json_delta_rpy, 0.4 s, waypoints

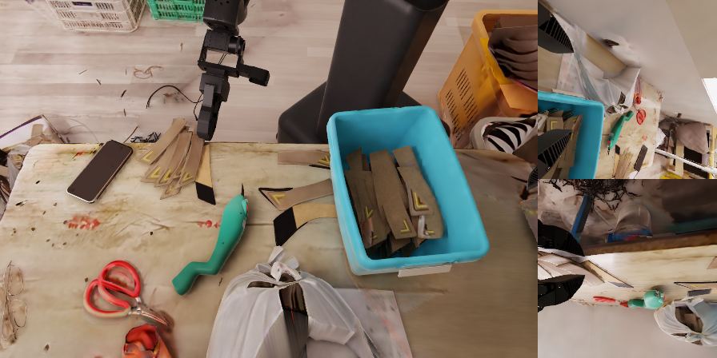R 405 -146 19, 75 52 -42, 32 28 91, 25. L 267 435 319, 75 -32 -57, -41 -91 -2, 94. Camera 609 315 723, -30 -34 -89, -75 67 0

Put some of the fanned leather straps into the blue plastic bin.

{"right": {"position": {"x": -4.9, "y": -3.5, "z": 5.6}, "grip": 0.00}}
